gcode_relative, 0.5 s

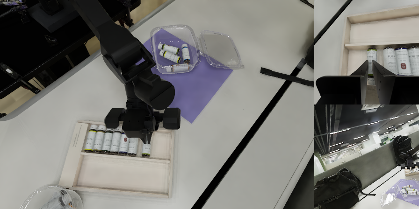R 615 -127 44, 44 -33 -83, -78 -60 -18, 7. Camera 730 -216 544, -30 33 -89, 74 67 0

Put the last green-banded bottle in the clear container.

G91 G1 X-6.0 Y0.9 Z-9.4 A0.0 B1.6 C-0.3 S29.7
